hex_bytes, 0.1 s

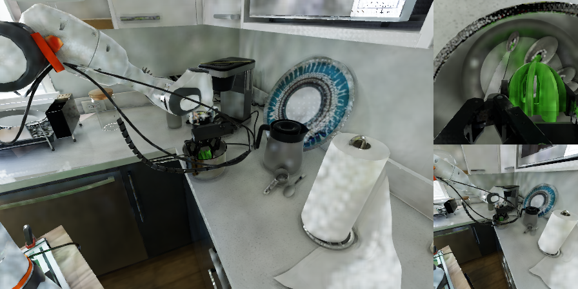R -60 497 691, 1 100 -1, -93 0 -36, 55. Camera 549, -1 53 85, 100 2 0

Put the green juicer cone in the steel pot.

8027FE81F800800800D3A
